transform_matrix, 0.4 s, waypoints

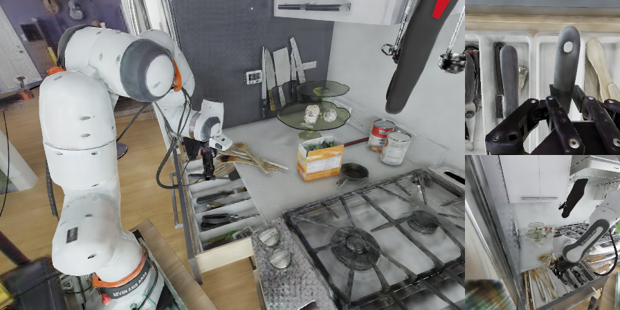R 415 223 -44, -21 10 -97, 41 91 1, 27. Camera 44 -478 590, 49 66 -57, 75 -65 -10
matrix: -0.890 0.406 -0.206 0.415 0.394 0.914 0.100 0.223 0.228 0.008 -0.974 -0.044; gripper: 0.027

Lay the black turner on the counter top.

matrix: -0.888 0.413 -0.202 0.324 0.402 0.911 0.095 0.241 0.223 0.003 -0.975 -0.023; gripper: 0.000
